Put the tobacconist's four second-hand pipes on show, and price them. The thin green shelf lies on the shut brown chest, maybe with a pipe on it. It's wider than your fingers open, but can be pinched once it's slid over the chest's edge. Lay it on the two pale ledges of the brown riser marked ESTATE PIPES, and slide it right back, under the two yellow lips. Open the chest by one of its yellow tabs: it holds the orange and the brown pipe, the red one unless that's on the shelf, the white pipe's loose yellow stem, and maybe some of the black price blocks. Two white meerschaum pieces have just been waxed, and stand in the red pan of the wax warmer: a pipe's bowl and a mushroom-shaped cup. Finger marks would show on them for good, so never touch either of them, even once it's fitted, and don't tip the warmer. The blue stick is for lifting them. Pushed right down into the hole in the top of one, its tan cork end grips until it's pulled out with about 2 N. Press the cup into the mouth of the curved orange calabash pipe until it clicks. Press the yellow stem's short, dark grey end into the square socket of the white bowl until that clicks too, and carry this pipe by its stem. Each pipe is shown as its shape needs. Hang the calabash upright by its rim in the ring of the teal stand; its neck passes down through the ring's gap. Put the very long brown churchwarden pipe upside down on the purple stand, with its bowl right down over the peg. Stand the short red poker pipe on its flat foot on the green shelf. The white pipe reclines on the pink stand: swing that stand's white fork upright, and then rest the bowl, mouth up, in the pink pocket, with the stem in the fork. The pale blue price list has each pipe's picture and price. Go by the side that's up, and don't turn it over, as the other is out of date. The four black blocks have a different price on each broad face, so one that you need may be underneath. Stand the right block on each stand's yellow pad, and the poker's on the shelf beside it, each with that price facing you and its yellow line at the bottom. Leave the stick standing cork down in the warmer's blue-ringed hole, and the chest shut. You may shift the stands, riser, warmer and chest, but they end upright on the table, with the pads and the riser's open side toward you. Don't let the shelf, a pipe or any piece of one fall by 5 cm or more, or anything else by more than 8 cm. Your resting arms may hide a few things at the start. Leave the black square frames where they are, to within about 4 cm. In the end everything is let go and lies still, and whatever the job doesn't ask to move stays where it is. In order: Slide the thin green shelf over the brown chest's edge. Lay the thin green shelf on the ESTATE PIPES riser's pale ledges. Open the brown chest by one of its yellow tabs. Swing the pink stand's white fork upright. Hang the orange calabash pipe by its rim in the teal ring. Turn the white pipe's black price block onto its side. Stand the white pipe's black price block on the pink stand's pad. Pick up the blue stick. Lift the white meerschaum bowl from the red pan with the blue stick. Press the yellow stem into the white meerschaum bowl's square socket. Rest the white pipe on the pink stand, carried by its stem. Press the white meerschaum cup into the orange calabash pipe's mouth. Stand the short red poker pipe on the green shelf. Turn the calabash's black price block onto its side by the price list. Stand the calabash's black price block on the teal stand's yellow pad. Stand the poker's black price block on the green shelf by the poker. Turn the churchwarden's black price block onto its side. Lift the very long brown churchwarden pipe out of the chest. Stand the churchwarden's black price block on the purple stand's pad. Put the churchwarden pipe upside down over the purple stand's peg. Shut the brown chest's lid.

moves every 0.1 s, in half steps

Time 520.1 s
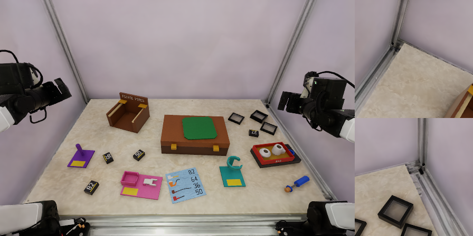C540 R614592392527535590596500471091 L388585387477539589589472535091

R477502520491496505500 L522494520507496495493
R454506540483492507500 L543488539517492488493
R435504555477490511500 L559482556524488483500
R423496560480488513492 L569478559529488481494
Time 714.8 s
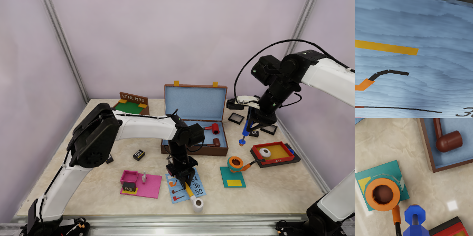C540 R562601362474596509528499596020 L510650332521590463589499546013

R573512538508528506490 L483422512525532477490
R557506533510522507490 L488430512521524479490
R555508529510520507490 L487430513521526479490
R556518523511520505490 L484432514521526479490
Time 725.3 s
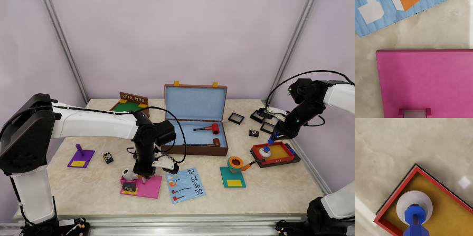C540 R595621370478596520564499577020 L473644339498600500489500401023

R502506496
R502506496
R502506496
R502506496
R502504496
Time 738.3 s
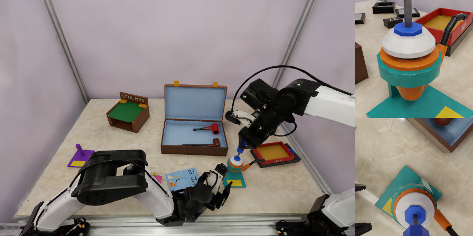C540 R557612351481596521576501565020 L546644338572515568569500427054

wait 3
R500506500
R502512496498500499490
R505516494497500496490
R507516490494500495490
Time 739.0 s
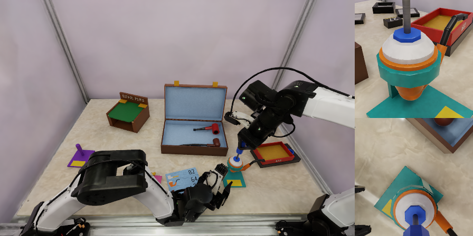C540 R557614351481596521576501565020 L546644338572515568569500427054

R511514487492500494490
R514520485491500491490
R515522483489500490490
R517524479487500489490
R517524479487500489490
R517524479487500489490
R517524479487500489490
R517524479487500489490
R512518486491500491490
R509510491494500495490
R506508492496500496490
R505504494497500496490
R505504494
R505504494
R505504494
R505504494
R505504494
R505504494
R505504494
R505504494
R504504496
R504504496
R504504496
R504504496
R504504496
R504504496 L517496520501498498500
R504504496 L536494540500498496500
R504504496 L546500552
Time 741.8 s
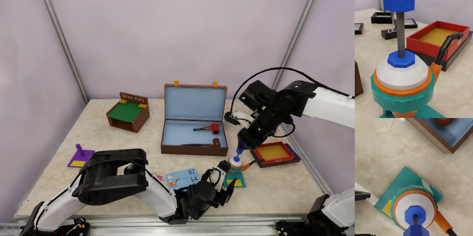C540 R556614351481596521576500565020 L550638340573509568569496427054

R504504496 L538528559
R504504496 L523554549497498514500
R504504496 L517564537497500519500
R504504496 L516558526498502517500
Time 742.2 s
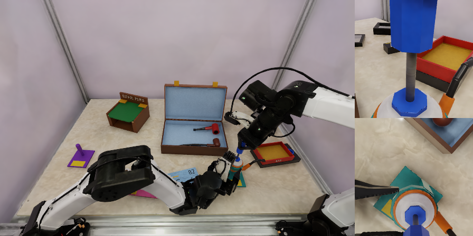C540 R557614352482596522576499565020 L555638347571506570570495429054

R503504495 L519552525497502516500
R502504492 L514554518497504516500
R498504490495498502490 L514554518497504516500
R496504489494498504490 L511556514495506515500
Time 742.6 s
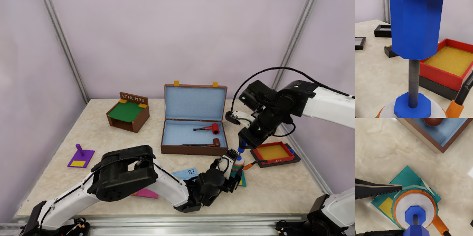C540 R558613353485596524577496564020 L558638350570506571571495430054

R495504487494498504490 L514556518495506515500
R494504486493498505490 L511556514494506517500
R492504485492498507490 L505560509493506519500
R490504484490496506490 L498566504493506519500
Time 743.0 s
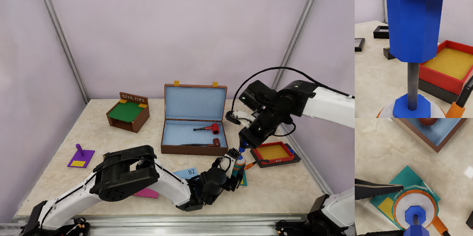C540 R559613353486596525577494564020 L559638351570506571571495430055

R488504483489496508490 L496572500494506521500
R488504483489496508490 L496570500494506521500
R488504483489496508490 L496570500494506521500
R488504483489496508490 L496570500494506521500
R488504483489496508490 L496570500492506521500
R488504483489498508490 L496570500494506521500
R488504483489496508490 L496570500495506520500
R488504483489496508490 L496568500493506519500
R488504483489496508490 L496568500493506519500
R488504483489496508490 L496568500492506521500
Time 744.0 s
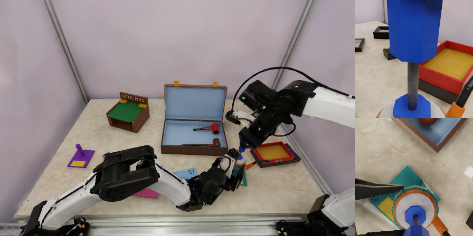C540 R559613353486596525577494564020 L559638351570505571571496430055

R488504483489496508490 L496568500492506521500
R488504483489496508490 L496568500494506521500
R488504483489496508490 L496568500494506521500
R488504483489496508490 L496568500492506521500
R488504483489496508490 L500500500500500500500
R488504483489496508490
R488504483489496508490
R488504483489496508490
R494506486489498508490 L500502500500500500523
R499506488489498508490 L500502500500500500523
R503508490490498506490 L499502502500498500515
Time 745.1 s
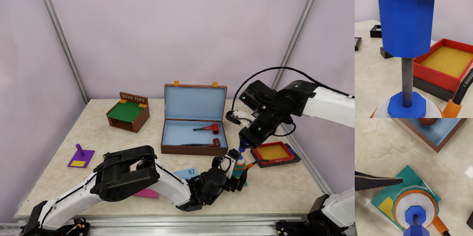C540 R559613353486596525577495564020 L559638350572506570570496428077

R504508491490498506490 L496498504
R506508492493498505490 L496496504
R508508493493498505490 L496494504
R510510494494498504490 L498494504
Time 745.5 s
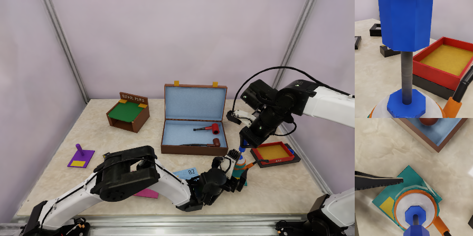C540 R559613354484596523577497563020 L559639350572506569570496428077

R510510494494498504490 L498494504
R508510493495498502490 L498494504
R508510493 L498494504
R506508492 L499494502
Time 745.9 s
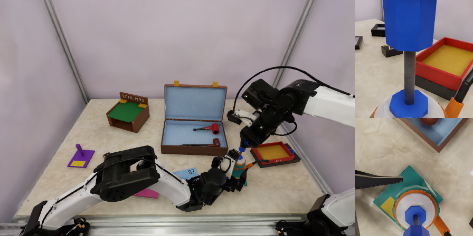C540 R559613354483596523577498564020 L559639351571506570570496429077

R506510492 L499494502
R506510492 L500496500
R506508492 L500496500
R506510492 L500496500
R506508492 L501496498
R508510493 L501496498
R508510493
R508510493
R506508492
R506510492 L500496500
R506508492 L502508501499504502500
R508510493 L504520502499508506500
R508508493 L504530502498510508500
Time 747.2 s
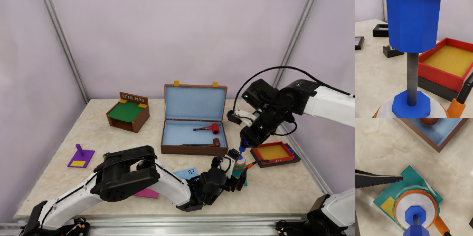C540 R559613354483596523577498564020 L559639351571506570571496429077

R506510492 L504540504499512511500
R506510492 L503540504499510511500
R506508492 L505544503498512513500
R508508493 L508538502499510511500
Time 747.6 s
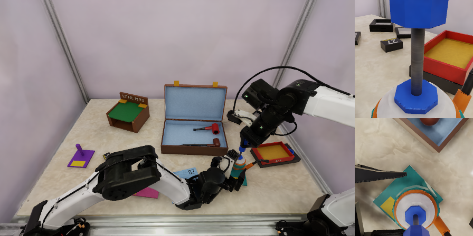C540 R559613354483596523577499564020 L559642352572508569569497428077

R508508493 L511534501497510510500
R508508493 L508530502497508510500
R506510492 L509530504497508510500
R506510492 L510530507497506510500
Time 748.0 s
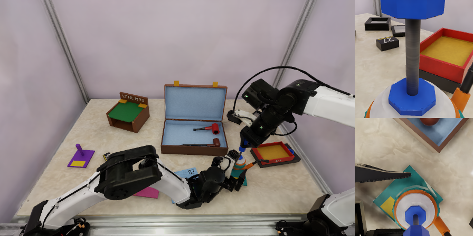C540 R559613354483596523577499564020 L561643353574508567567497426077

R506508492 L513530509499506511500
R508510493 L510532507499506511500
R508508493 L505530503499506511500
R508508493 L501530498497506510500
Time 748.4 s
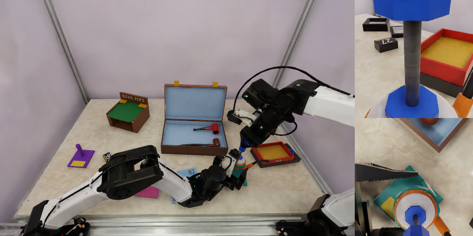C540 R559613354483596523577499564020 L562643354574508566567498425077

R506508492 L501528498497504510500
R506508492 L501526498497504510500
R506508492 L501526498497504510500
R508508493 L500522500498504508500
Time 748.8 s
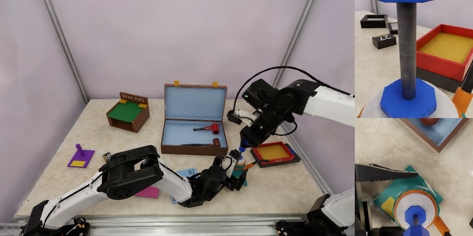C540 R559613354483596523577499564020 L562645353575510565566499425077

R508508493 L500518500499502506500
R508510493 L500510500
R506510492
R506508492 L501496498
